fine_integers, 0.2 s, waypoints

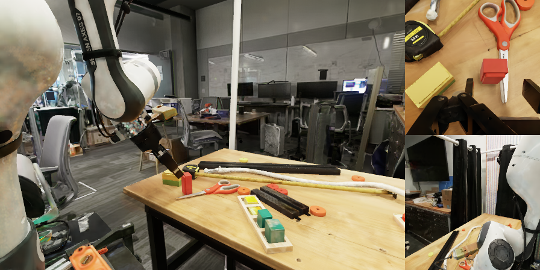R 401 220 79, 56 -16 -81, -29 -96 -1, 57. Camera 61 -304 315, 63 75 -20, 76 -65 -3
40087,21972,7918,28815,-4251,9292,5732

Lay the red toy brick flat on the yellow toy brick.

40330,21826,7281,28812,-4226,9270,5734
